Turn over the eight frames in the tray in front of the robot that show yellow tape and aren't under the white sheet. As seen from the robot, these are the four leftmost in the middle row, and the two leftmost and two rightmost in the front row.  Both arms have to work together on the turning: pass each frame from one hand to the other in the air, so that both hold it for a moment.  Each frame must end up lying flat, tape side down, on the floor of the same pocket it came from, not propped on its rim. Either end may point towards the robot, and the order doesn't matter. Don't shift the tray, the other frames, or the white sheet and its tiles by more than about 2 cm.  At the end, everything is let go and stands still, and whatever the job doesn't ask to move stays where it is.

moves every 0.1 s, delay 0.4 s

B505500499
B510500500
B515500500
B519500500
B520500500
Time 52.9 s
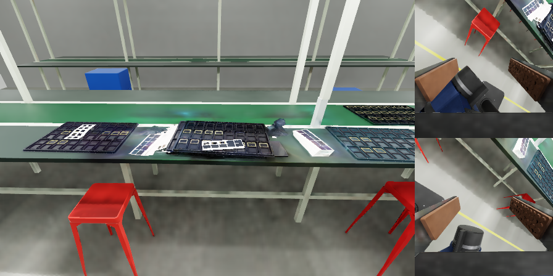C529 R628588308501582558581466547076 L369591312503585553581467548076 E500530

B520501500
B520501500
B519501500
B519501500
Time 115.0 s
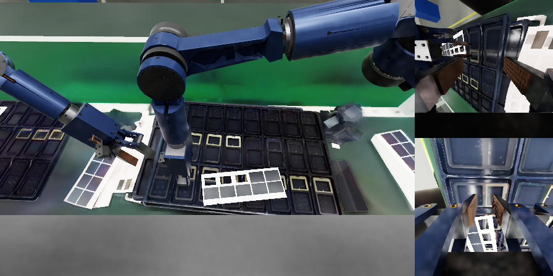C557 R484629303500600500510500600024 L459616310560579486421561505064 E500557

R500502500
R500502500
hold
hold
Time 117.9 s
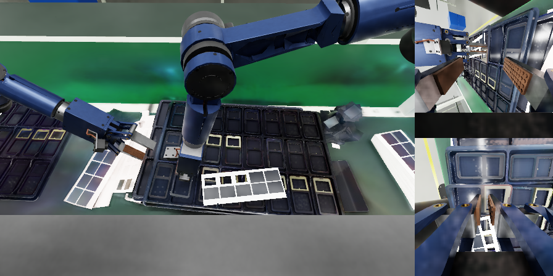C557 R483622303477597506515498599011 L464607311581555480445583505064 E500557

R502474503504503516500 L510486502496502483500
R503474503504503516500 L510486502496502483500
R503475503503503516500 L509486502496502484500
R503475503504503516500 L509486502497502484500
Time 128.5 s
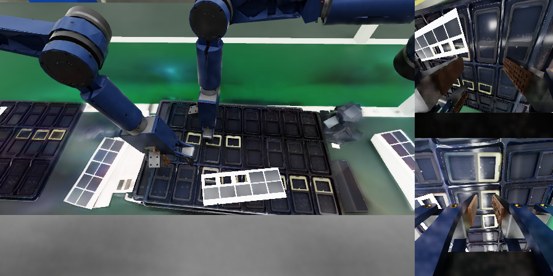C557 R497626334500600501517499599024 L478623310533594502406533512063 E500557

R491502500 L493498503495499493500
R491502500 L494498503496499493500
R493502499 L495499502497500495500
R495503499 L496499502497500496500
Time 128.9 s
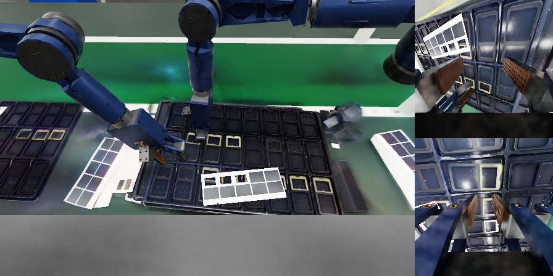C557 R493627334500600501517499599024 L475621311543590497410543511063 E500557

R495503500 L496499502498500496500
R495503500 L496500501498500496500
R495503500 L497500502497499496500
R496503500 L497500501498499496500
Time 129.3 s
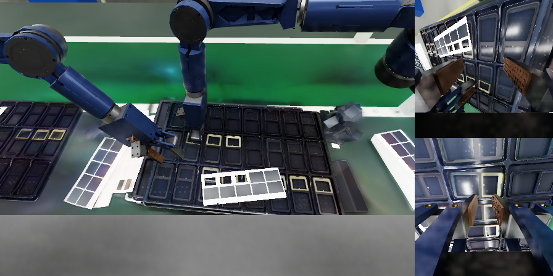C557 R490628334500600501517499599024 L473620312551585491415552508063 E500557

R496503500 L498500501498500497500
R497503499 L498500501498500497500
R497502499 L498500501499500497500
R497501500 L498500500498500498500
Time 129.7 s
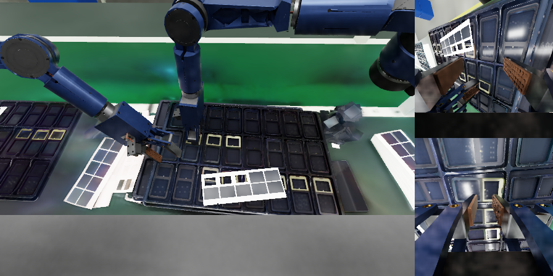C557 R487628334500600501517499599024 L472619313557582489419558506063 E500557

R498502500 L499500500
R499503500 L499500501
R500503500
R499503500 L499500500
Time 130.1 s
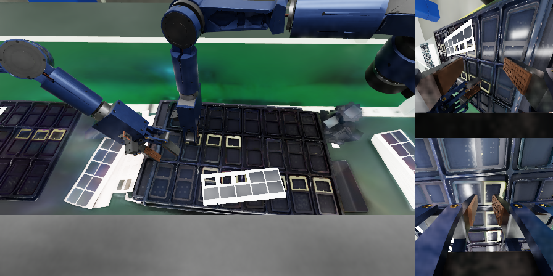C557 R486629333500600500517500599024 L471619313560579487421561505063 E500557

R499502500
R499502500 L499501500
R499502500 L499501501
R499503500
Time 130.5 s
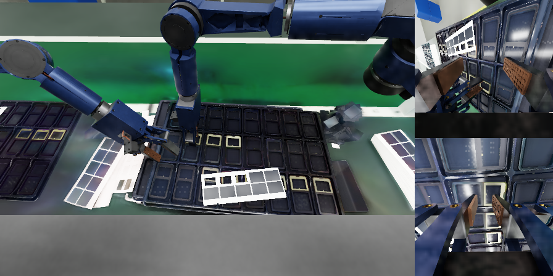C557 R485630333500600500517500599024 L471618313561578486422562505063 E500557

R500503500 L499500500
R500503500
R499502500 L499500501
R499502500
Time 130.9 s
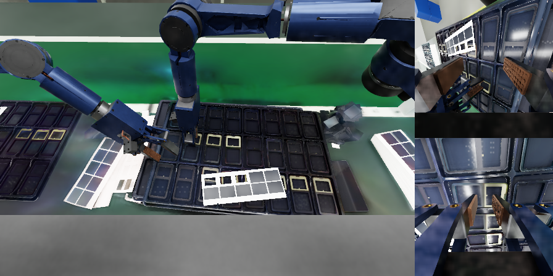C557 R485631333500600500517500599024 L471618313561578486422562505063 E500557

hold
hold
hold
hold
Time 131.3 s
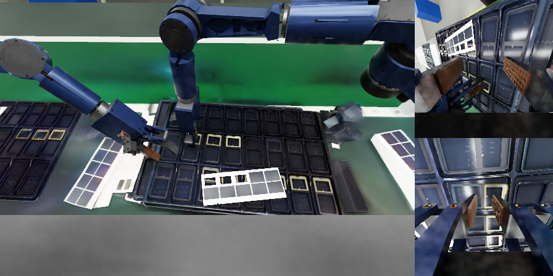C557 R485632333500600500517500599024 L471618313561578486422562505063 E500557

R500504499
R499508497499501501500
R499508498
R500508500
R500505500
R500503500
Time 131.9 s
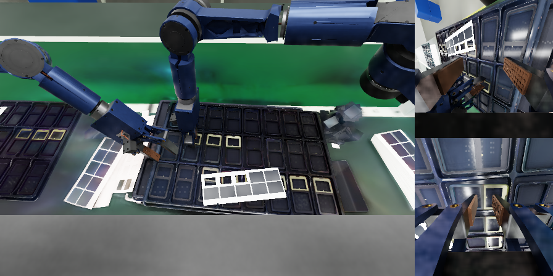C557 R485633333500600500517500599024 L470619313561578486422562504063 E500557

R500502500500500500482 L500498499
R500501500500500500482
R500500500500500500491
hold
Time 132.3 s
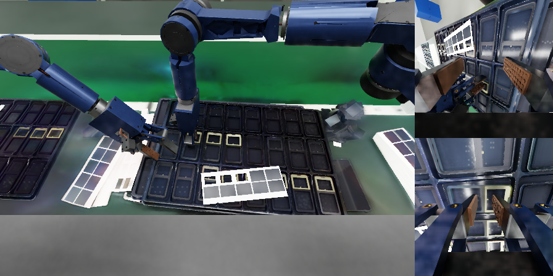C557 R484633331500600500517500599024 L470617311561578486422562504063 E500557

hold
hold
R500496499 L501497501500501497500
R500490499 L502494502499501494500
